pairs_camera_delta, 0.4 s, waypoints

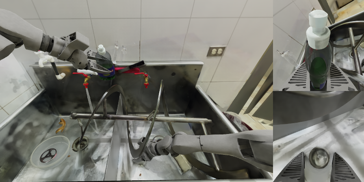R 7 449 788, -49 52 70, 47 -51 71, 92. L -153 -130 569, 61 13 78, 21 93 -31, 59. Base. Camera 838, -1 -81 -58

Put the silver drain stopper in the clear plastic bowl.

R: position x=-1 y=+1 z=-3 rotation rx=-0.2 ry=+0.1 rz=-0.1 grip=-1 | L: position x=-1 y=-1 z=+0 rotation rx=+0.1 ry=+0.2 rz=+0.1 grip=-41 | base forward=+0 left=+0 turn_left=+0.1
